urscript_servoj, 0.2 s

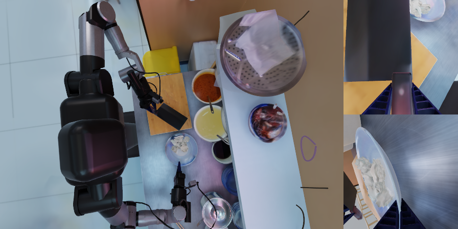R joints -5 -43 -3 -83 -100 80 -88, 306 -234 28, 24 79 -57, -21 -53 -82, 4. L joints -18 93 -60 -146 39 17 50, 193 116 94, 25 -67 -70, -66 -64 38, 29. Camera 285 2 1072, 1 8 -100, 99 -14 0
servoj([-0.0921, -0.7516, -0.0595, -1.4484, -1.7423, 1.4029, -1.5351]) # right
rq_move(245) # right
servoj([-0.3224, 1.6319, -1.0419, -2.5468, 0.6753, 0.2999, 0.8667]) # left
rq_move(184) # left

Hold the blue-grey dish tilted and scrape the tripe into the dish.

servoj([-0.0922, -0.7519, -0.0577, -1.4500, -1.7429, 1.4048, -1.5333]) # right
rq_move(255) # right
servoj([-0.4013, 1.6558, -1.0689, -2.5543, 0.6999, 0.3927, 0.9645]) # left
rq_move(255) # left
